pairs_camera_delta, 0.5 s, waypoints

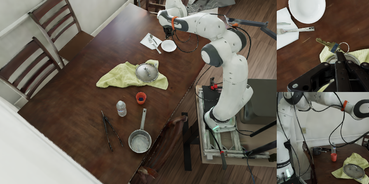R 217 -420 1447, 2 46 89, 45 79 -42, 1. Camera 1363, 0 -46 -89

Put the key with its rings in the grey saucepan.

position x=-55 y=+213 z=-109 rotation rx=-0.2 ry=-0.2 rz=+0.7 grip=-1
